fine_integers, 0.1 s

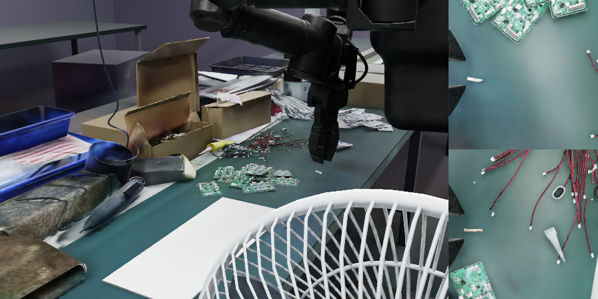R 273 -298 48, 2 0 -100, 16 -99 1, 26. L 173 -8 48, 2 0 -100, -30 -95 -1, 26. Camera -206 1145 460, 46 -83 -32, -87 -49 0
27327,-29779,4775,31261,2503,368,2573,17262,-760,4777,-30998,4822,-364,2606

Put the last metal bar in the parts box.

26860,-30244,4373,31307,2396,209,2658,16711,-960,4380,-31052,4817,-121,2646
